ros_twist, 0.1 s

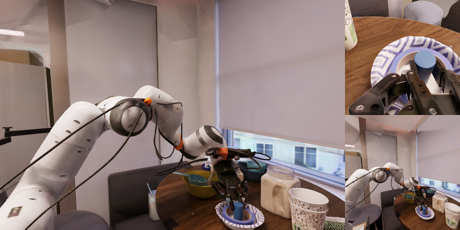R 577 -123 51, -35 -77 -53, -91 41 1, 28. Camera 132 -539 392, 45 89 -6, 89 -45 -1

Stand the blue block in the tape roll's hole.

twist: {linear: {x: 0.000, y: 0.000, z: 0.000}, angular: {x: 0.00, y: 0.00, z: 0.00}}
gripper: {position: 0.000}
